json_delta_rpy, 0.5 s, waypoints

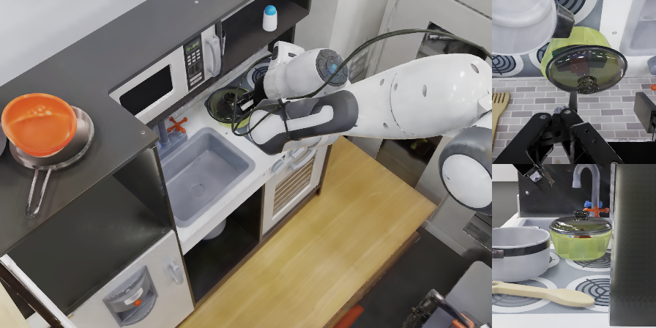R 794 -118 131, 64 0 -77, 2 100 2, 60. Camera 226 446 1031, 40 -40 -82, -71 -71 0

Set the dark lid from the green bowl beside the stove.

{"arm": {"position": {"x": 62.6, "y": -14.6, "z": -44.6}, "rotation": {"roll": -1.2, "pitch": -4.4, "yaw": -0.6}, "grip": 0.67}}
